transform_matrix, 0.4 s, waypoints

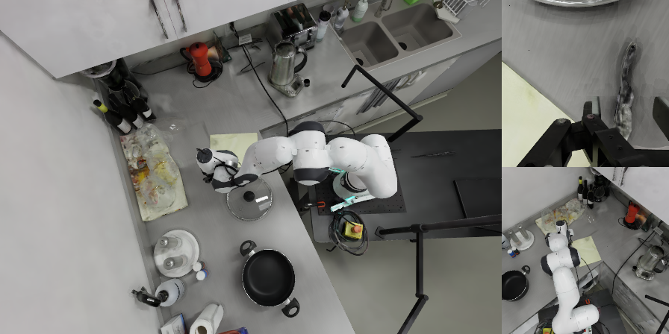R 683 -87 33, -2 -1 -100, 72 69 -2, 52. Camera 506 283 1322, -1 -31 -95, -100 4 0
matrix: -0.693 0.721 -0.015 0.683 0.721 0.693 -0.014 -0.087 0.000 -0.021 -1.000 0.033; gripper: 0.052

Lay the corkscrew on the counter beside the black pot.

matrix: -0.618 0.786 0.001 0.696 0.786 0.618 0.001 -0.095 0.000 0.001 -1.000 0.018
